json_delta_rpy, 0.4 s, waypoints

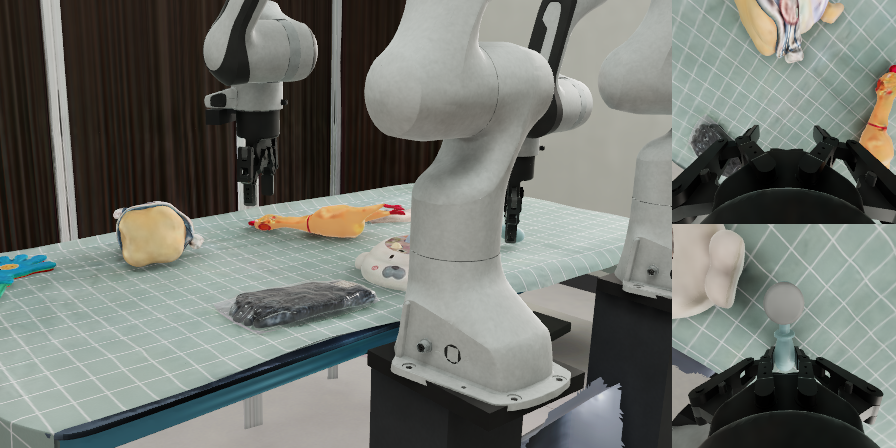R 305 -237 36, -1 0 -100, 67 -74 0, 30. L 496 227 129, 0 0 -100, 63 -78 0, 85. Camera -596 895 401, 77 -59 -24, -61 -79 1

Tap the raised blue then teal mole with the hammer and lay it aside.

{"right": {"position": {"x": -1.4, "y": 3.3, "z": 33.3}, "rotation": {"roll": 0.3, "pitch": 0.1, "yaw": -0.3}, "grip": 0.00}, "left": {"position": {"x": -0.3, "y": 0.4, "z": 0.2}, "rotation": {"roll": 0.0, "pitch": 0.1, "yaw": -0.9}}}
